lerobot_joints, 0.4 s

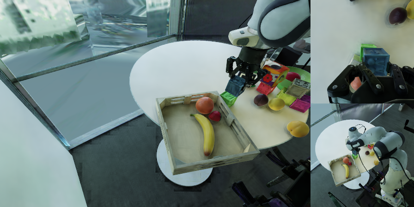R joints -19 14 11 -127 -5 140 -99, 540 -83 120, -1 -2 -100, -100 -9 1, 50. Camera 315 453 503, 59 -37 -72, -53 -85 0
{"j1.pos": -19.5, "j2.pos": 13.7, "j3.pos": 11.0, "j4.pos": -126.6, "j5.pos": -4.8, "j6.pos": 140.4, "j7.pos": -98.5, "grip.pos": 57}

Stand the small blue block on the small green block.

{"j1.pos": -19.8, "j2.pos": 14.7, "j3.pos": 11.4, "j4.pos": -125.9, "j5.pos": -3.5, "j6.pos": 141.0, "j7.pos": -100.3, "grip.pos": 12}
